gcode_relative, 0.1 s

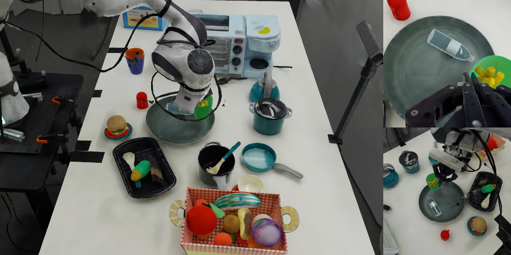R 647 -8 121, -8 53 -84, 93 34 13, 5. Camera 666 -1040 975, -1 73 -68, 100 2 1

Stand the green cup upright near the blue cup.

G91 G1 X0.0 Y0.0 Z0.0 A0.1 B0.1 C0.1 S0.1
